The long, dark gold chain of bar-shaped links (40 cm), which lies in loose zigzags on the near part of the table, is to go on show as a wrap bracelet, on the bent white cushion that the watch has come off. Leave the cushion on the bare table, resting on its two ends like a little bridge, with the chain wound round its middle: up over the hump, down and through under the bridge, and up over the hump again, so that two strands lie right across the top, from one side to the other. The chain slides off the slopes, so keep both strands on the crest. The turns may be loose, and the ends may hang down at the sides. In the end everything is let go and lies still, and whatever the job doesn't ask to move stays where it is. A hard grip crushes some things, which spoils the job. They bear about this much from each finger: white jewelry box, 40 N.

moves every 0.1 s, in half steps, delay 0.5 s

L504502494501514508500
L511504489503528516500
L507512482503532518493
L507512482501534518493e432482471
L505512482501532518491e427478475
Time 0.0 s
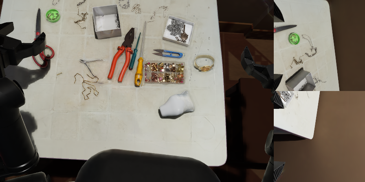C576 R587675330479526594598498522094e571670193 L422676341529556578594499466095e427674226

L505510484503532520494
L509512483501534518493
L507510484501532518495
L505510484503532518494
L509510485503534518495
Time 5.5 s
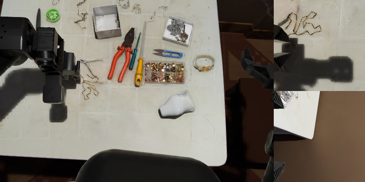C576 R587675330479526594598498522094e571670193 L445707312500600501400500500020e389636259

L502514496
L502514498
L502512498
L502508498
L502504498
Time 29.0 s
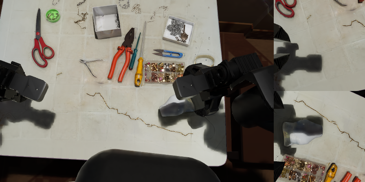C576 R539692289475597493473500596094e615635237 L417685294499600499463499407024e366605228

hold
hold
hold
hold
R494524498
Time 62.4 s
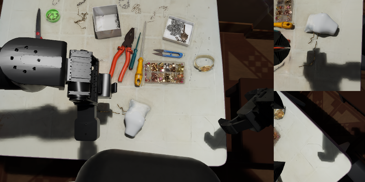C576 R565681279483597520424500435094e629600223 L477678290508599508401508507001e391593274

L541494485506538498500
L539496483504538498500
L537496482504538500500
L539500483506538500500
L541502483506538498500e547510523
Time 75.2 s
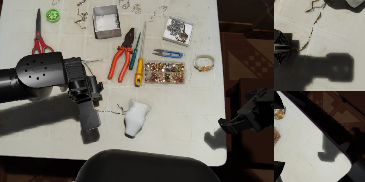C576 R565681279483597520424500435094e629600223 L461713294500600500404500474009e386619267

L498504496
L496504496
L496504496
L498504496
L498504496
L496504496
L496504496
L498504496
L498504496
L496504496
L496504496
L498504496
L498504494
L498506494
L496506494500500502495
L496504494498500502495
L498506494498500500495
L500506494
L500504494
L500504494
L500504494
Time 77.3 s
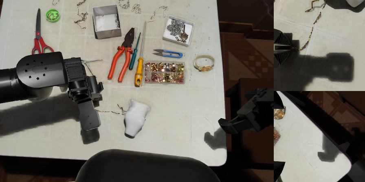C576 R565681279483597520424500435094e629600223 L461713294499600500404500474006e386619267

L500504494
L500504494
L500504494
L500504494
L500504494
L500504494
L500504494
L500504494
L500504494
L500504494
L500504494
L500504494
L500504494
L504488494500508500500
L506474494500514500500
L510462501502514498500
L512458507502514496500
L508472505502510498500
L504488504
L502496500
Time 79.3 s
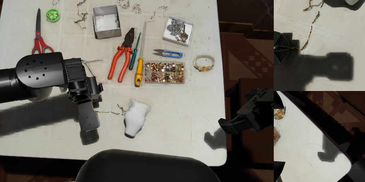C576 R565681279483597520424500435094e629600223 L461712293499600499403499477001e386618267

L502496502
L502496502
hold
hold
hold
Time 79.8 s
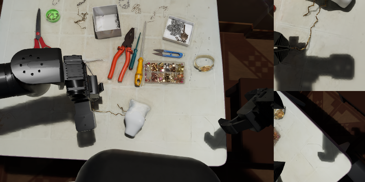C576 R565681279483597520424500435094e629600223 L462706293500600500401500485001e386616268

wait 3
L514476499502516498500
L526452500504532496500
L534440502504538496500
L534442502504538496500
L536446500506538496500
L536448500506536496500
L540452495504538496500
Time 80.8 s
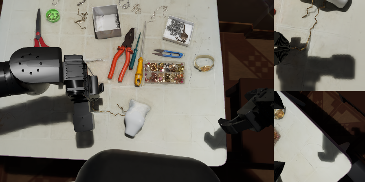C576 R565681279483597520424500435094e629600223 L464703293501600501400501492001e386614269

L543456491504538496500
L545462487504538496500e532496526
L545466485506538496500e534498526
L547474481504536496500
L547478479504538496500
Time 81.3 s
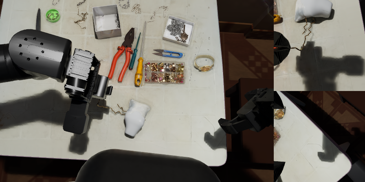C576 R565681279483597520424500435094e629600223 L472689292505600504404504527001e391609274

L549482479504538496500
L550486477504538496500
L550492475504538496500
L550496475504538496500
L552504473504538496500
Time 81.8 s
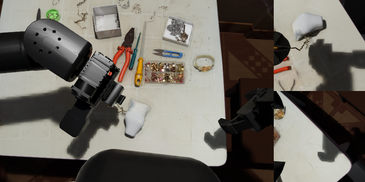C576 R565681279483597520424500435094e629600223 L483680288509599505419504558001e400606281

L552508473504538498500
L550516471504538498500
L548522471504536496500e559532512
L529516480500520498500e534528506
L525518482498516498500
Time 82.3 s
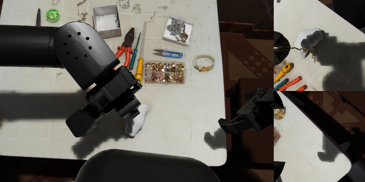C576 R565681279483597520424500435094e629600223 L496678281514599505444504583001e412605288

L525520486502522498500
L523522481500522498500
L515512489500510500500
L511512491500508500500
L511514491500510500500
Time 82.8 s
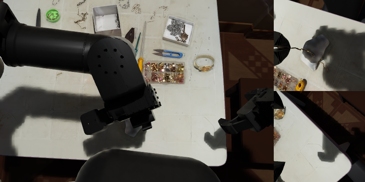C576 R565681279483597520424500435094e629600223 L506682276518598504469501595001e425609291

L509514491500510500500
L509512493500508498500
L509512493500508498500
L509512491500508500500
L511510491500508500500
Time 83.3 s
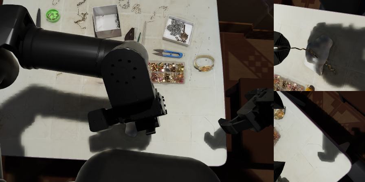C576 R565681279483597520424500435094e629600223 L510686273519598503483500598001e431613292

L506508494500506500500
L504504496e504492502
L502502498e502490502
hold
L500502496
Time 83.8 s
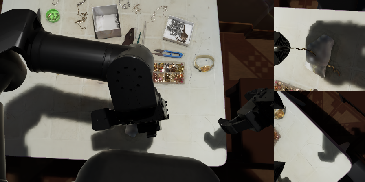C576 R565681279483597520424500435094e629600223 L512689272520598503490499600001e433615292

L500502496
hold
hold
hold
L504502498498516500500
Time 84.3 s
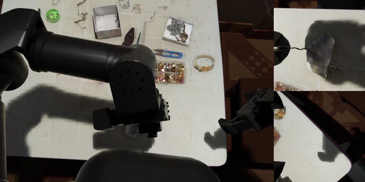C576 R565681279483597520424500435094e629600223 L513689271520598502492499600001e435615292

L508504497498530500500
L510504499500532498500
L510506497500532498500e518498501
L508518495500522500500e512490503
L504526500502514500500
L500522496500508500500
L496518496e498482504
L496520500500504500500e497468508
L489520507
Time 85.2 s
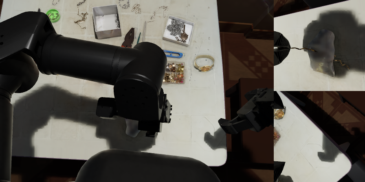C576 R565681279483597520424500435094e629600223 L515691270520598496517500599001e438617291

L494512504
L494510502e498476504
L494512502e498472506
L487512509
L489510507
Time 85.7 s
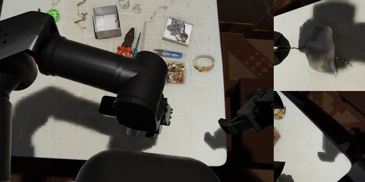C576 R565681279483597520424500435094e629600223 L515697270520598495523500597001e439615292

L490510503
L494508502
L496504500e500486502
Le502486502
L498500504
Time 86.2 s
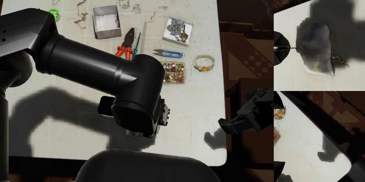C576 R565681279483597520424500435094e629600223 L514700270520598495523500597001e438612293

hold
hold
hold
hold
L501500508
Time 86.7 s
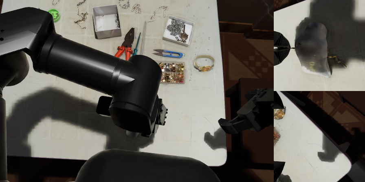C576 R565681279483597520424500435094e629600223 L513701270520598495523500597001e437611293

L503498516
L503498514500500500519
L502500506500500500519
L500500502500500500514
L500500502500500500505
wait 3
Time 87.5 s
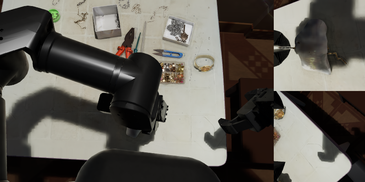C576 R565681279483597520424500435094e629600223 L513701272520598495523500597009e437610293

L506464498
L512430495
L514412501
L504414502e502424502
L473440510502494502515e478430499
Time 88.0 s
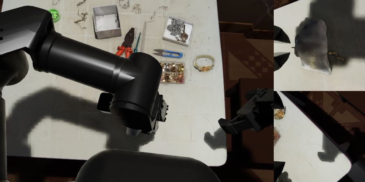C576 R565681279483597520424500435094e629600223 L513701272520598495524500597018e438609293

L445464520504486506515
L430478521501482508511
L459486511500490504500
L457494511502492504514
L439496512500488504513
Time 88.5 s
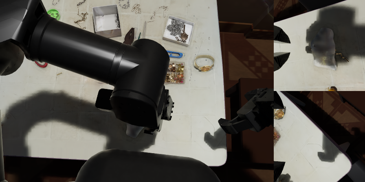C576 R565681279483597520424500435094e629600223 L514684271520598494522501597020e438599293

L427496517500486506509
L451498511500490504500e465474488
L453498511500490504513e465472486
L439496518502488506513
L427496517499486508510
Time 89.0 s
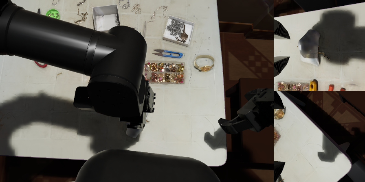C576 R565681279483597520424500435094e629600223 L500680275515599497511501599039e428591292

L451496509500492504500
L453496509500490504513
L439496514500488506513
L429496517500486506510
L453498509500490504500e467480478
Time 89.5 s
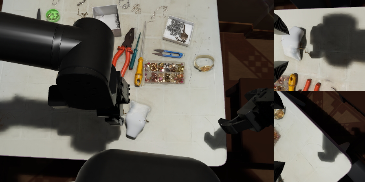C576 R565681279483597520424500435094e629600223 L485679280511599499500501600056e415587288

L453498509500490504513e470476476
L437494516502488506512
L431494518500486506510
L453498511500490504500
L463498508500492502513
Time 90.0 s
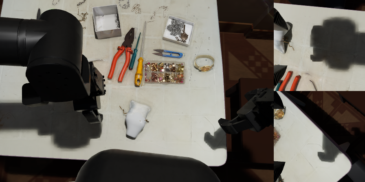C576 R565681279483597520424500435094e629600223 L471678283507600500489501599070e403586282

L463498508500492502512e479482479
L465498508500492504510e483478479
L469496508500494504500
L476498504
L482498505500496500500
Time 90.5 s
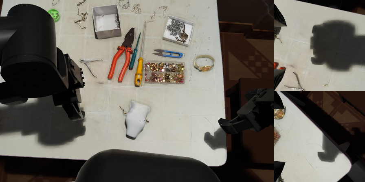C576 R565681279483597520424500435094e629600223 L458677287503600500480500598084e395584276

L486498503e497480490
L488498501500498502500e501474490
L486498503502498504500
L488500501500496502500
L490500501
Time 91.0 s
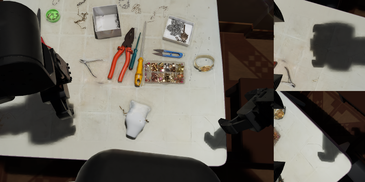C576 R565681279483597520424500435094e629600223 L450677289501600500475500597095e391582272

L492500501
Le500488496
Le502488496
hold
hold
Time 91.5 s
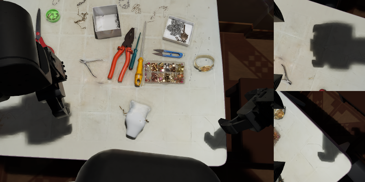C576 R565681279483597520424500435094e629600223 L447676289499600500472500596095e390579271

hold
hold
hold
hold
hold
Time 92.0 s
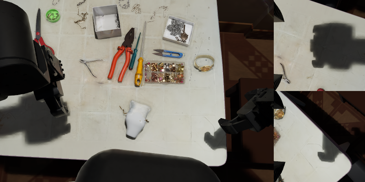C576 R565681279483597520424500435094e629600223 L446676290499600500472500596095e390578270

hold
hold
hold
hold
hold
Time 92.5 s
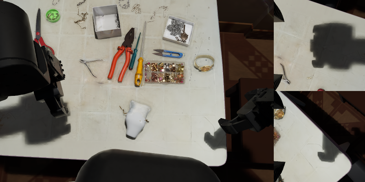C576 R565681279483597520424500435094e629600223 L446676289499600500472500596095e390578270

hold
hold
hold
hold
hold
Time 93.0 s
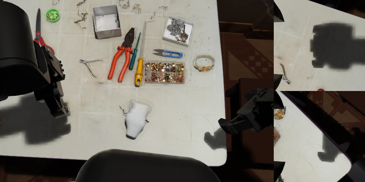C576 R565681279483597520424500435094e629600223 L446676289499600500472500596095e390578270

done
